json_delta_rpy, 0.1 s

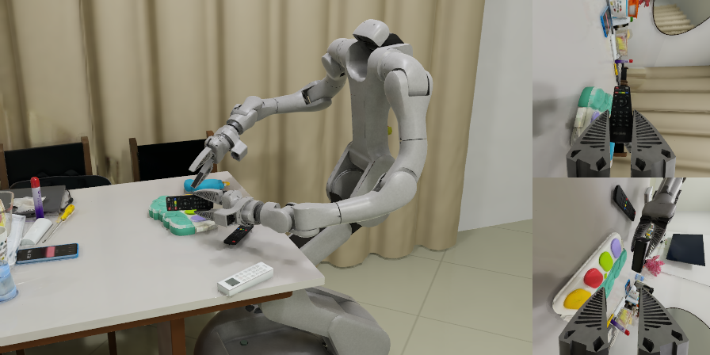R 522 -217 124, 72 55 -43, 15 47 87, 74. L 553 -43 102, 54 -84 -10, 5 -9 99, 52. Camera 969 1680 827, -33 -88 -34, -94 35 0

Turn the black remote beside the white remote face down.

{"right": {"position": {"x": 3.5, "y": 4.6, "z": 2.4}, "rotation": {"roll": 2.1, "pitch": 0.0, "yaw": -0.2}}, "left": {"position": {"x": 1.1, "y": -10.4, "z": 2.5}, "rotation": {"roll": -2.5, "pitch": 0.7, "yaw": 0.6}, "grip": 0.38}}
